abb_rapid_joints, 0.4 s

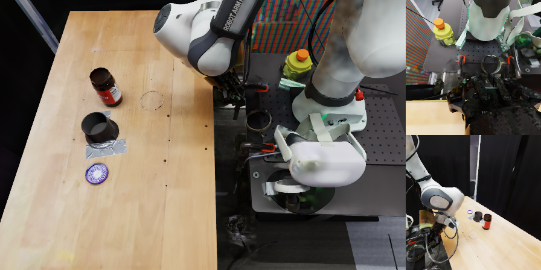R joints 3 3 -4 -154 -2 122 -3, 235 -11 80, -61 -3 -79, -6 100 1, 34. Camera 315 471 743, 4 -45 -89, -100 -7 -1
MoveAbsJ [2.9,3.4,-3.7,-154.0,-2.3,122.0,-2.9], vmax, fine, tool0;
g_MoveTo 34.0;

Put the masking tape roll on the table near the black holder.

MoveAbsJ [2.0,0.7,-3.0,-156.7,-0.6,123.2,-1.0], vmax, fine, tool0;
g_MoveTo 34.5;
